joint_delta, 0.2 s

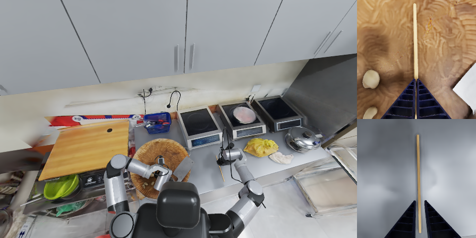R joints -61 -62 50 -64 -79 73 -86, 481 -378 69, 20 4 -98, 18 -98 0, 17. L joints 82 170 91 -130 60 87 -32, 361 101 157, 50 13 -86, 24 -97 0, 5. Camera -41 -24 1239, 66 3 -75, 5 -100 1

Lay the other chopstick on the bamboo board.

R500500500500500500500501 L475484525490533509510495
